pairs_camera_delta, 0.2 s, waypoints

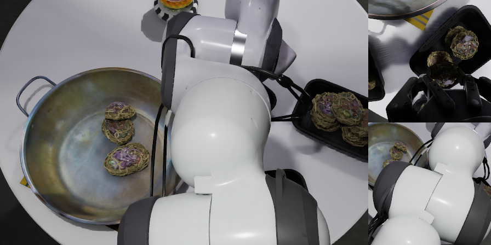R 115 -58 1191, 1 48 88, -4 -88 48, 57. Camera 1105, 0 -47 -88

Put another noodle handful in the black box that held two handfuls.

position x=-1 y=+2 z=+7 rotation rx=+0.2 ry=-0.4 rz=+0.1 grip=-40
